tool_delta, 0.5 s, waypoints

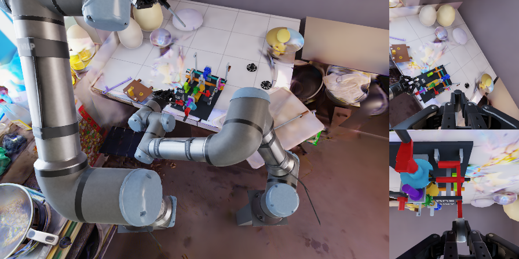R -143 887 697, 39 36 84, -91 0 42, 17. L -104 354 611, 17 79 59, 73 -50 46, 13. Camera 1068, -2 89 47, 100 2 0

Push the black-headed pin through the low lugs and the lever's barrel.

R513500505500498499483 L500500500500500501487
